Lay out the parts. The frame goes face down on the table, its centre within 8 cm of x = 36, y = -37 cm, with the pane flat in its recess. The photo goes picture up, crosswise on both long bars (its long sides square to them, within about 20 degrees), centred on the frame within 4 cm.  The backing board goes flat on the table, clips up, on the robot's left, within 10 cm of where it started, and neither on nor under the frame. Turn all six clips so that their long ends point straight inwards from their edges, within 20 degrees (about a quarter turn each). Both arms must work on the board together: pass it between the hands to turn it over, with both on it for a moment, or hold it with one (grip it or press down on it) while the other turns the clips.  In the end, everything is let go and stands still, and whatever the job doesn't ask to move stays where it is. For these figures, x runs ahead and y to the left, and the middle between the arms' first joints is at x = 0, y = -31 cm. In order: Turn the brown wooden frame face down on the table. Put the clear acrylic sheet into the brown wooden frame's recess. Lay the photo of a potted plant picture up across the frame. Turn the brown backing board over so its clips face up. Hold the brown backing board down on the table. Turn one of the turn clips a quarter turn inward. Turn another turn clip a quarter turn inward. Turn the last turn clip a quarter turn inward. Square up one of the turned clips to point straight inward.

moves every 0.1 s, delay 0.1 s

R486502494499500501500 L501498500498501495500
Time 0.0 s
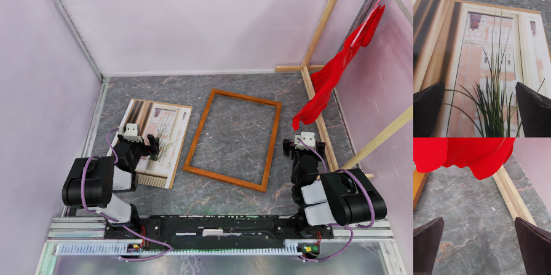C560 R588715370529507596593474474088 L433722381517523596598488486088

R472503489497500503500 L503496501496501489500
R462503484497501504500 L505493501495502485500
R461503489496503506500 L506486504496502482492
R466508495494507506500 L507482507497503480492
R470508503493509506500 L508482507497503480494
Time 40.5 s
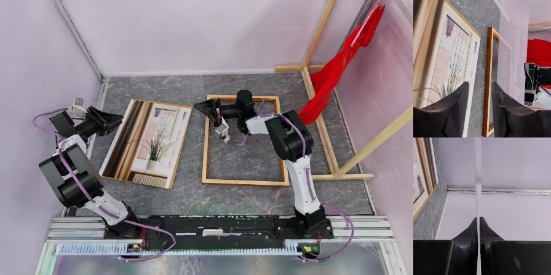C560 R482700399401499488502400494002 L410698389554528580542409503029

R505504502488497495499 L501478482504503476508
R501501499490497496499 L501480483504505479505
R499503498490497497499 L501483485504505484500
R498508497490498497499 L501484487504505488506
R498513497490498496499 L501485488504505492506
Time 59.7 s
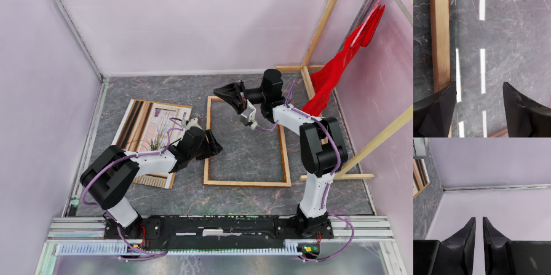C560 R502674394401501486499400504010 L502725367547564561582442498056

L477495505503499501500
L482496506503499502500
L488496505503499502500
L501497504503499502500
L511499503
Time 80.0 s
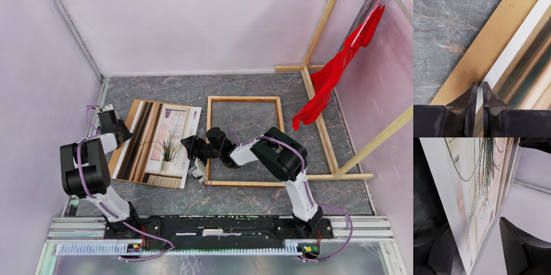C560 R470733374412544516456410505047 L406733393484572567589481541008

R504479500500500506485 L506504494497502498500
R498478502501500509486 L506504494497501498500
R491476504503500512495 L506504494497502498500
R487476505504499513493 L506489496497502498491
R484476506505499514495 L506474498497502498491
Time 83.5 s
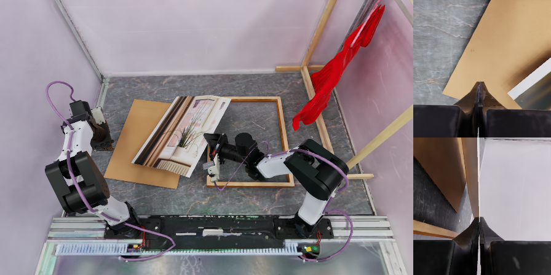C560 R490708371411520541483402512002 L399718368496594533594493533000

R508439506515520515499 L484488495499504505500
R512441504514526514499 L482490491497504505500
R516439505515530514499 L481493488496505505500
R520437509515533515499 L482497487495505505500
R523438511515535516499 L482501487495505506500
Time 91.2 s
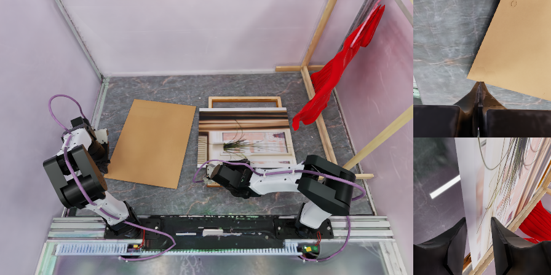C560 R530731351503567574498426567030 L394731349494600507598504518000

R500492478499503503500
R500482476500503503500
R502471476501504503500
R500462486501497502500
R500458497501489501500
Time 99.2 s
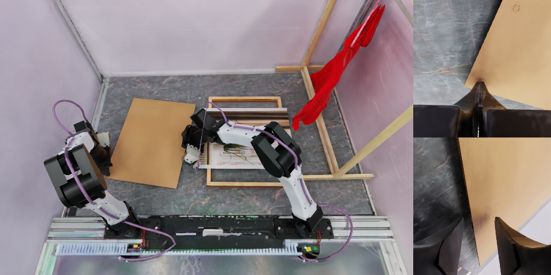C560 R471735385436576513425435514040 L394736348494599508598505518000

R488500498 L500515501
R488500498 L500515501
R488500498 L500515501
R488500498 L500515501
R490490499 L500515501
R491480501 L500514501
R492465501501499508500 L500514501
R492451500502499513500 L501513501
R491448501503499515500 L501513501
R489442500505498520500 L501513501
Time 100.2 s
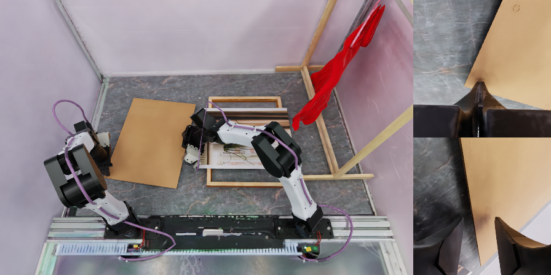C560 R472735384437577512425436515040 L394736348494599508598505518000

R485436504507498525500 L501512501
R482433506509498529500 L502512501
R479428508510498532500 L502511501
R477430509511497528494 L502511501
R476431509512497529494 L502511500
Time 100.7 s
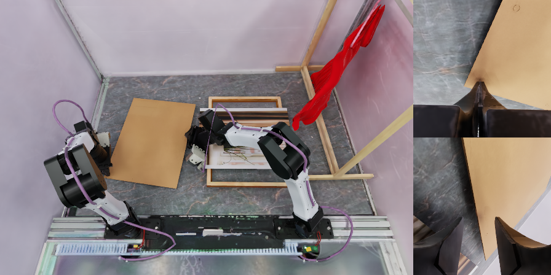C560 R474732382428569512433427517039 L394736348494599508598505518000

R477432508512497530500 L502511500
R480434506512497532500 L503510500
R480432507513497534500 L503510500
R477432508514497535500 L504509500
R474433508515497535500 L504509500
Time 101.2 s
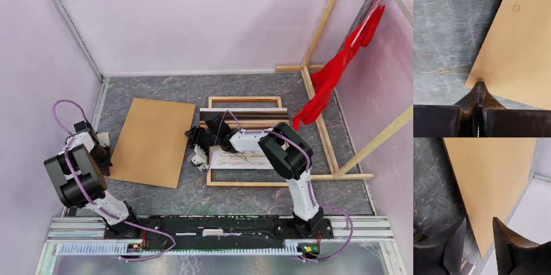C560 R473729382417554515448416516034 L394736348494599508598505518000

R473438506514496534500 L505509500
R474448504513496533500 L505509500
R471460498511496528500 L506509500
R468464493510496524500 L507509500
R465462491510496520500 L506509500
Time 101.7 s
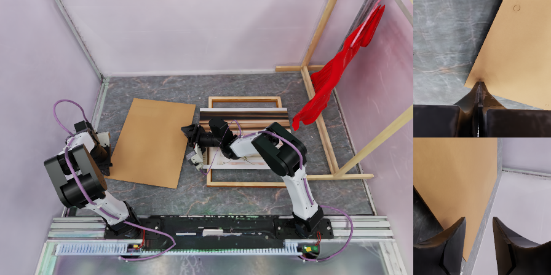C560 R468725385407531520471405511034 L394736348493599508598506518000

R460459487510496517500 L506509500
R461459488509497514500 L506510500
R463457494509498512500 L506510500
R471456500509499510494 L506510500
R477457504509500508494 L506510500
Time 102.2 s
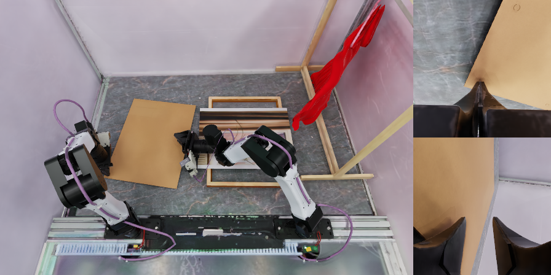C560 R460727380405526517475404510034 L394736348492599508598506518000

R484465504507499504482 L506510499
R487471503506499501485 L506510500
R488469503507498502475 L503495500
R488465504508498503485 L500481501
R488459505510498505492 L497467502
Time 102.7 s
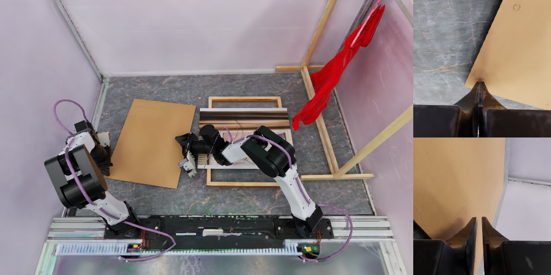C560 R460732380407534517468406514004 L394735348492599508598506518000

R487456506510498506500 L496467504
R488453507510498508500 L493459504503502499500
R487450508510498509500 L493457499505504498500
R487447509510499510500 L491453495506505498500
R486446508510499510500 L493461499506505498500
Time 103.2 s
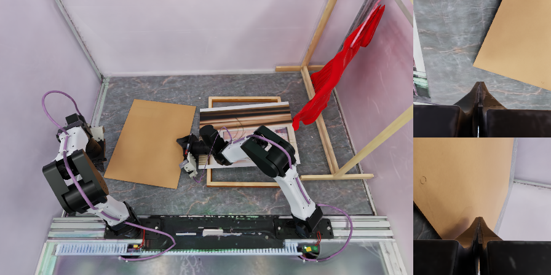C560 R461734379409537516465407513000 L392723348493599509598506518000

R489433507510498511500 L492453497510509497500
R492420507510497512500 L491445493514513496500
R492422508510497512500 L492454495512512496500
R490428506511497512500 L496467499509510498500
R496426504510496513500 L499464500510513497500
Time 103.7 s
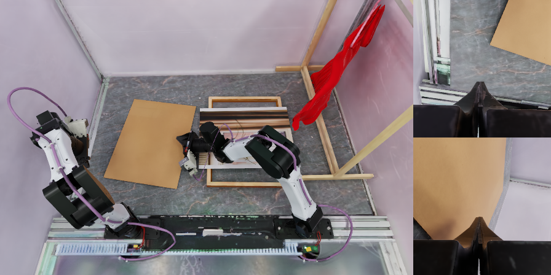C560 R462726380408536517466407513000 L385704345492597524599505514000

R503421501510494514500 L495454497513516496500
R502422501510494514500 L493456500513513497500
R499427501510495514500 L496468502511510498500
R502430497510494514500 L507488504506509497500
R509432493508493513500 L509497506503508496500
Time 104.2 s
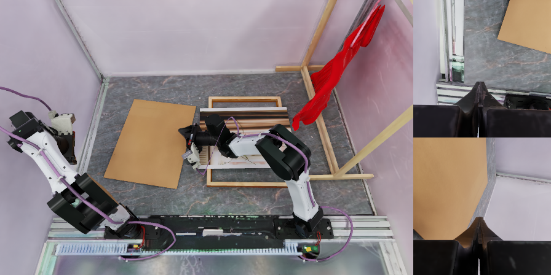C560 R465717382407532517469405511000 L383693342496594533600502506000

R514427492508492514500 L505498507503506497500
R509427496509493514500 L503498508503505498500
R509422496510493515500 L502497507502503499500
R511426492509492514500 L500498506
R514428490508491514500 L499498505
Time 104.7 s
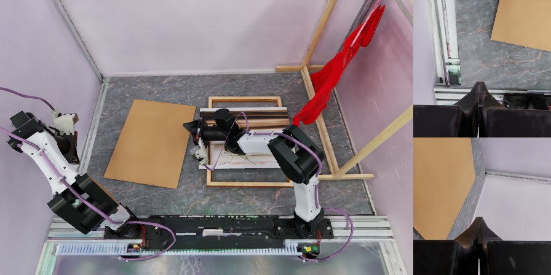C560 R471707382405527515474404509000 L384693343499594535600500502000

R516420490508491515500 L499500503
R509429492508492514500 L500501502
R509430489507492513500
R508434487506492512500
R511428487506492512500
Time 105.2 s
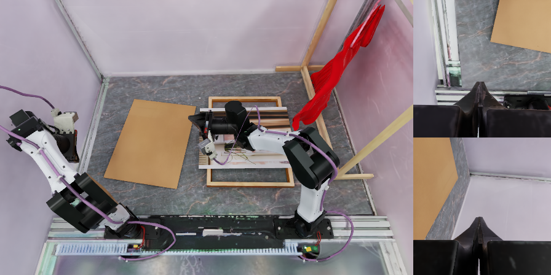C560 R477694381402519511481402507000 L385692344500593536600500501000

R513421488507492513500
R509430489507493512500
R506432489507493511500
R502440490507493510500
R503437491508493510500
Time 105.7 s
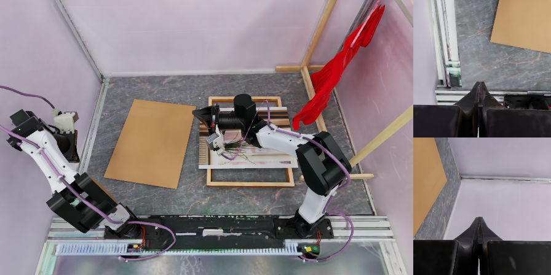C560 R482684380401515507486401509000 L385692344500593536600500501000

R504431492510494512500
R505427492511494512500
R504428491511494512500
R503431491511494511500
R502436491511495511500
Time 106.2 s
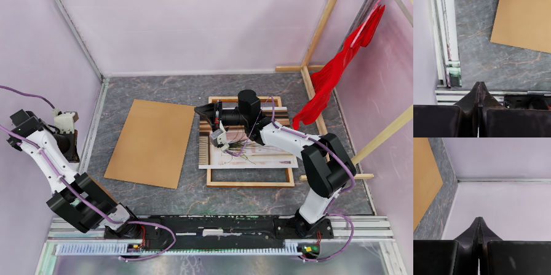C560 R484678380401512505489401509000 L385692344500593536600500501000

R502439491510495510500
R502440491510495510500
R503438492511496510500
R503439491511496510500
R502442491511496509500
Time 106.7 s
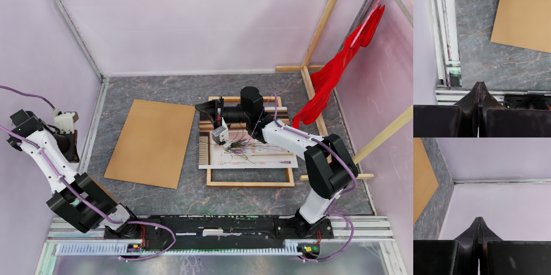C560 R485675380401510504491401510000 L384692344500593536600500501000

R501445491511496509500
R500447491511496508500
R500448491511496508500
R500448492511497508500
R500452492511497508500
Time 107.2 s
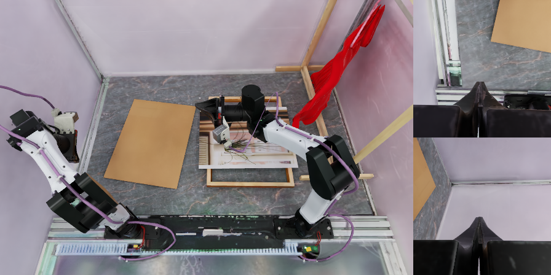C560 R485671379400508503492401508000 L384692344500594535600500501000

R501467494508498506500
R500486497504499503500
R498501501
R498507503
R498507503
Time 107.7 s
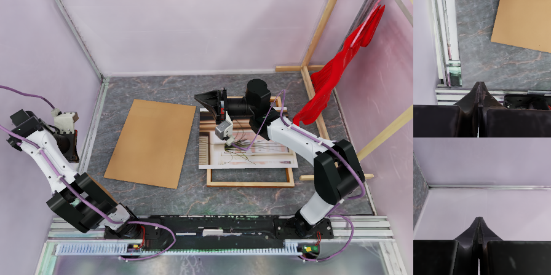C560 R485659377400501500499400499000 L384692344500594535600500501000

R499507503
R499507503
R499507503
R499507503
R499507503
R500505503
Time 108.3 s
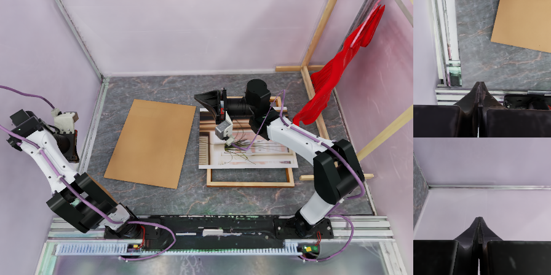C560 R485659377400501500499400499000 L384692344500594535600500501000

R500503501
hold
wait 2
R497514502500501495514 L504515502497498500500
R494527503499502490509 L508529504494496500500
R492539504498503486508 L511543506490494500500
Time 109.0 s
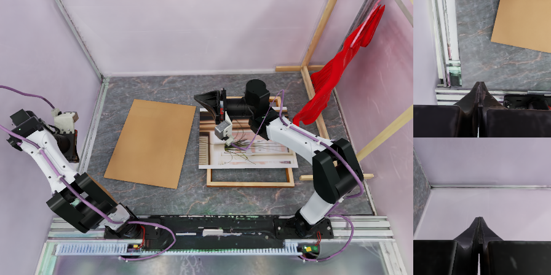C560 R485661378400503501497400500006 L385693344499594535600500501000

R492534503499503487500 L509539503491494500500
R489534501500502486506 L506540504491492501500
R488532500501502485507 L504542505491491502500
R486535500501502484506 L508551505488490501500
R489529499501501487500 L506542503490492501500
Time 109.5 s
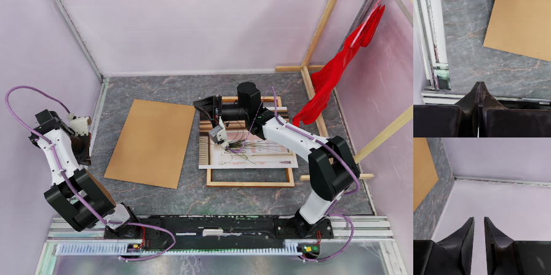C560 R483674380402519506482402504014 L390706346498597524600501506000

R489533499501501485508 L505542503490491501500
R489535500501501484508 L505542503491491502500
R487537501501502483506 L508548503490491502500
R486543500500502481508 L508550500491493501500
R487547499500502480508 L504545499494494501500
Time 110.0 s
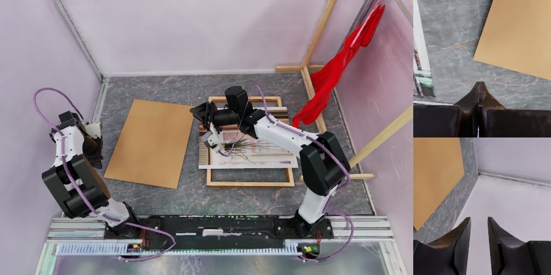C560 R480688381407537509464407507023 L393721349497599512599502514000

R488542500501502481506 L500537498497496502500
R489542500501502481508 L499529499498497502500
R488541501501502481507 L500526498
R488538501501501482506 L501522497
R489541500500501482506 L502522494
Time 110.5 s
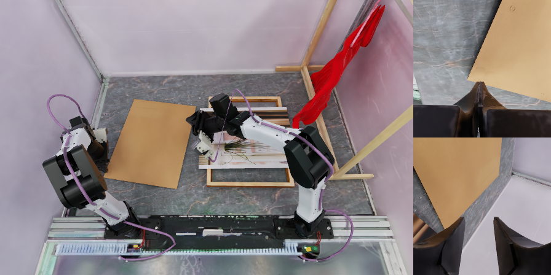C560 R476708383420559512442419512037 L393732350495599509598503518000

R491542499500501483505 L503522493
R493535498500500486500 L503520493
R495532497500500489500 L503518492
R495526497500499492500 L503516492
R495520498501498494500 L504515491
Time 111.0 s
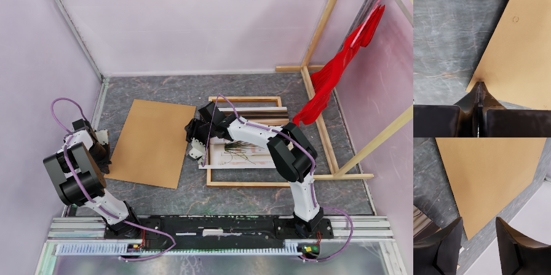C560 R475722383431571513430430517042 L393736350495599509598503518000

R493515497501497496500 L504515491
R492511496501497498500 L504516491
R491507496502496500500 L504516491
R491505496502496501500 L504517490
R491506496502496501500 L504517490
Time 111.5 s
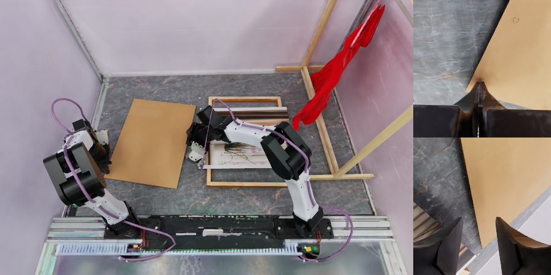C560 R476729384435575513427434519042 L393736350494599510598504518000

R491506495502496501500 L504517490
R492508494502496501500 L504516490
R492509494502496501500 L504516490
R493510493501496500500 L504516490
R494510491501496500500 L504516490
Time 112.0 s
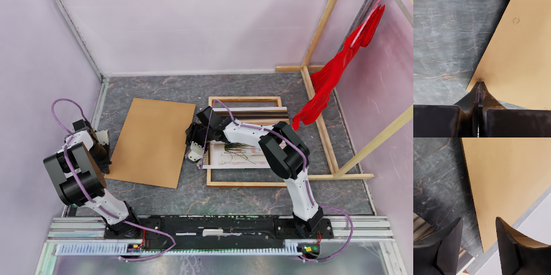C560 R475730385434574514428433518042 L393736350494599510598504518000

R495509490500496499500 L504516490
R495507490500496500500 L504516490
R495506490500496499500 L504516490
R495506490500496499500 L504516490
R496506491500496499500 L504516490
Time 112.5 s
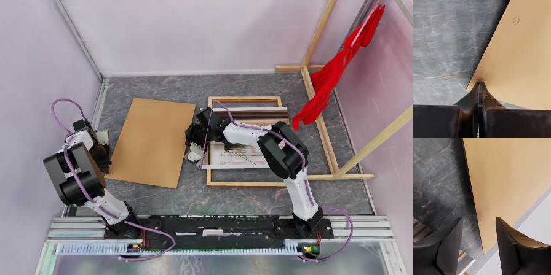C560 R474731385434574514428433517042 L393736350494599510598504518000

R498505493 L504516490
R500503497 L504516490
L504516490
L504516490
L504516490
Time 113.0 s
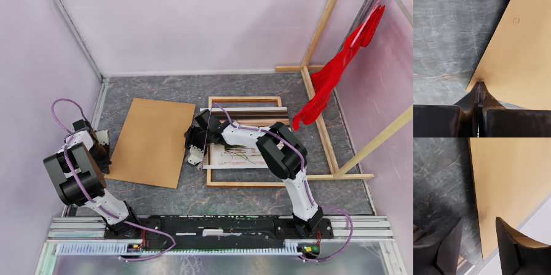C560 R474733383435575512427434514042 L393736350494599510598504518000

R495500501500499502500 L504516490
R489501502501499503500 L504516490
R489501502501499503500 L504516490
R486499502501499505500 L504516490
R485496501501499506500 L504516490
R485496502500499506500 L504516490
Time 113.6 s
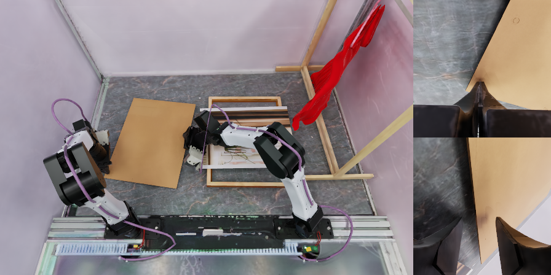C560 R472734383433573513428432512042 L393736350494599510598504518000

R487496501500500505500 L504516490
R487496501499500505500 L504516490
R486496500499500506500 L504516490
R485496500499501507500 L504516490
R486496500498501506500 L504516490
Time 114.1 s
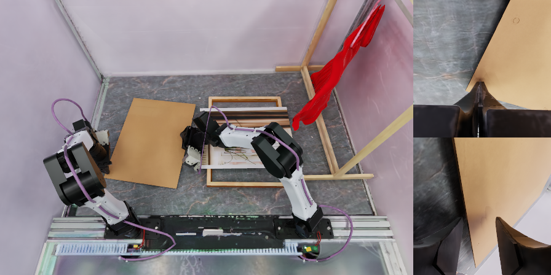C560 R469734384430570514431429510042 L393736350494599510598504518000

R489496499498501505500 L504516490
R493496499497501503500 L504516490
R495497499497501503500 L504516490
R495497499497501502500 L504516490
R495497499497501502500 L504516490
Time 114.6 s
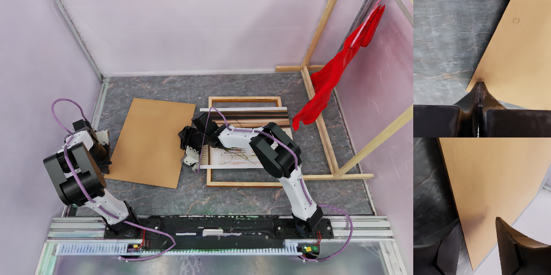C560 R467734384428568515433427510042 L393736350494599510598504518000

R496497499 L504516490
R496497499 L504516490
R496497499 L504516490
R497497500 L504516490
R497497500 L504516490
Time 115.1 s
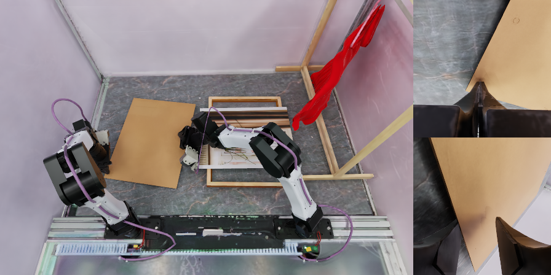C560 R467734384427567514434426512042 L393736350494599510598504518000

R497497500 L504516490
R498497500 L504516490
R498497500 L504516490
R498497499 L504516490
R498498499 L504516490
R498498500 L504516490
R498497500 L504516490
R498498500 L504516490497501500500
R498498499 L504516490
R498498500 L504516490
R498498500 L504516490
R498498500 L504516490
R498498500 L504516490
R498498500 L504516490
R499498500 L504516490497500499500
R499492499501499503500 L504515490
R500486499502499505500 L504515490
R500471499503499509500 L505514490
R500456499503499514500 L505514490497501499500
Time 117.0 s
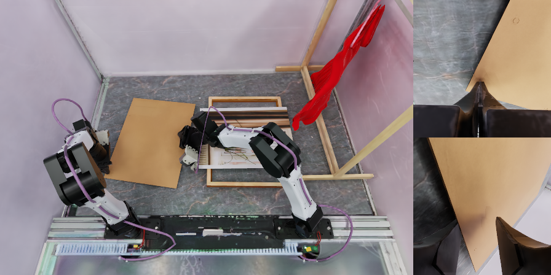C560 R466734384427567514434426513042 L393736350494599510598504518000

R500456499503499514500 L505514490
R499444500504499520494 L506513490497501499500
R498436502506499526494 L507512490497501499500
R498441502506499528493 L508512490497501498500
R498447503506500527500 L509512490497501498500
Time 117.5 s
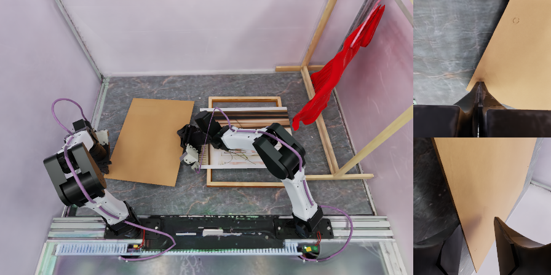C560 R465727383419558514444418511037 L393736350493599510598505519000

R499453504506500525500 L509512490497501498500
R502456505506501523500 L510512490497501498500
R504461506506501522500 L511512490497500497500
R505467506505502521500 L511512490497500497500
R506473507505502521495 L512512490497500497500
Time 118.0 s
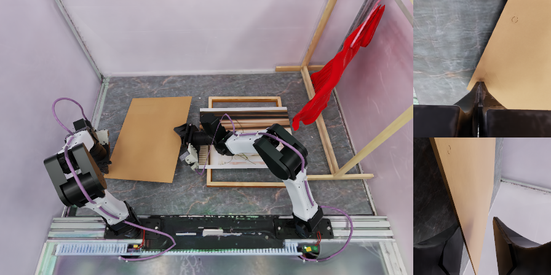C560 R462719382408537515464407506035 L392735350491599510598507518000

R507481507504503520495 L512512490497500496500
R503492505503503516500 L513513489497500496500
R498499502502504513500 L515513489497500496500
R493500499501504509500 L515513489497500495500
R487499496501503507500 L515513489497501495500
